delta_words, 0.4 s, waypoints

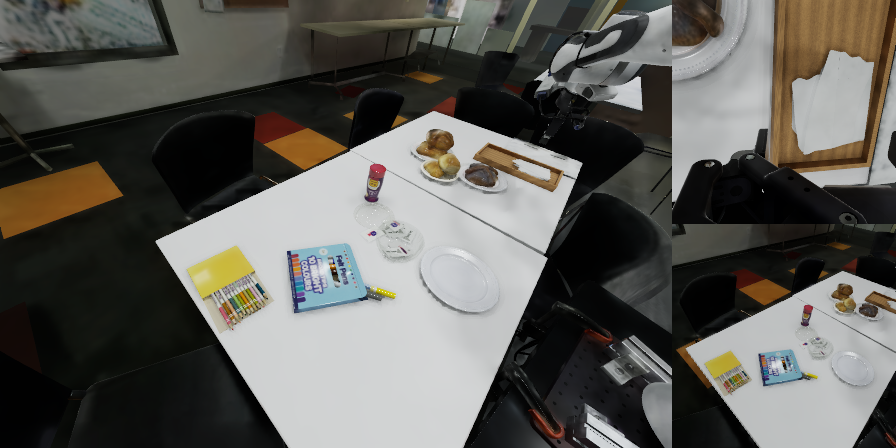R 775 351 836, 14 98 15, 65 -20 73, 88. Camera 518, 5 71 70, 100 -7 0

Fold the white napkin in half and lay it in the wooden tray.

done
